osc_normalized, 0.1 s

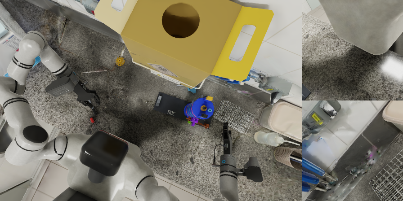R 310 -407 178, 80 4 -60, -42 -68 -60, 49. L 173 182 164, -36 -56 -75, -65 73 -23, 34. Camera 216 -84 933, 10 4 -99, 41 -91 0

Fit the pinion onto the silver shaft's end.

[0.009, 0.001, 0.011, -0.008, 0.001, -0.002, -0.60, 0.001, 0.024, -0.012, 0.016, 0.004, 0.010, -0.09]
